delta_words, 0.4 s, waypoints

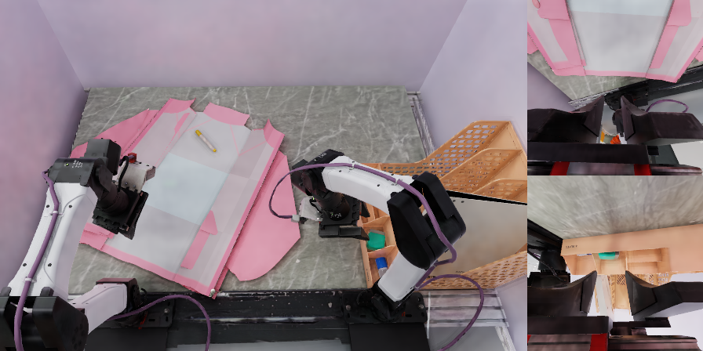R 264 843 364, 47 88 -9, 17 1 99, 58. L -302 782 323, 6 99 14, 95 -1 -32, 34. Camera 937, 2 86 52, 100 -2 0

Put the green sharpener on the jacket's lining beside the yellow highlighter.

R right 34 down 51 near 12 cw 1 tipright 2 open 1 L right 0 tipaway 0 close 1
